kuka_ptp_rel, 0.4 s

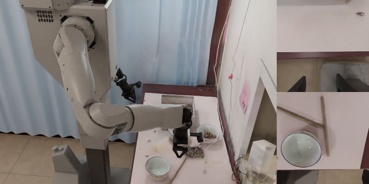R joints -62 -63 90 101 -140 -43 -59, 501 -298 284, 0 1 -100, -1 -100 -1, 89. L joints -53 6 0 -126 9 42 -5, 209 236 167, 51 0 -86, 0 -100 0, 34. Torso joints -63. Base. Head 0 62. Camera 437 -1334 1314, -10 82 -56, 99 13 0

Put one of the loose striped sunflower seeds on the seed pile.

L: GRIP(35.1)
SET_base({forward 18.7, left -6.5, turn_left 0.00})
